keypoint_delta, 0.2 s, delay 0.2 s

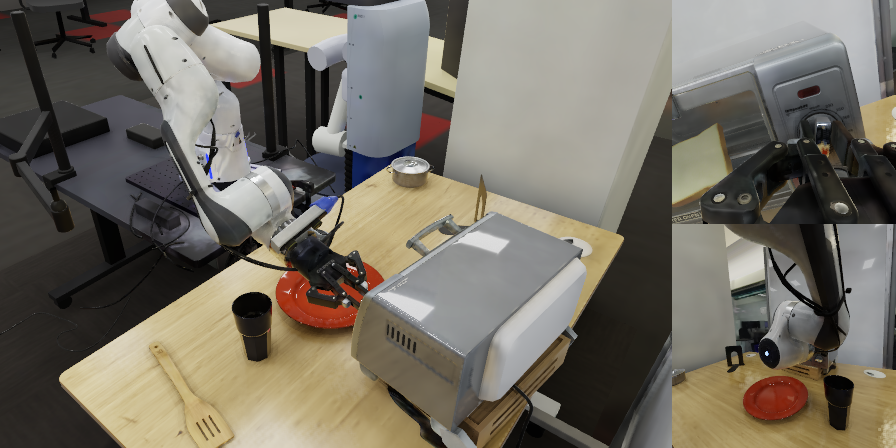R 45 629 705, 69 18 -70, -71 29 -64, 23. Camera 808, 0 55 84, 100 1 0

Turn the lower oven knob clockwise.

R502502498512494510486505487
